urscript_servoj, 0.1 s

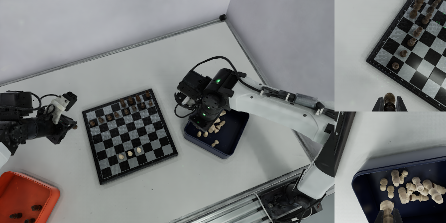R joints 32 110 88 -65 0 3, 314 -206 105, 4 2 -100, 49 -87 0, 10. L joints -17 119 97 -41 20 34, 459 198 115, 28 -44 -85, -84 -54 0, 14. Camera 127 -12 771, 36 -14 -92, -36 -93 0
servoj([0.5570, 1.9132, 1.5274, -1.1362, 0.0070, 0.0521]) # right
rq_move(227) # right
servoj([-0.3043, 2.0851, 1.6858, -0.7183, 0.3493, 0.5944]) # left
rq_move(217) # left

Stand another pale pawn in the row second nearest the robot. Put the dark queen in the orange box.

servoj([0.6141, 1.9672, 1.6432, -1.2021, 0.0045, 0.0919]) # right
rq_move(255) # right
servoj([-0.2414, 1.9337, 1.4902, -0.6641, 0.3973, 0.6569]) # left
rq_move(255) # left
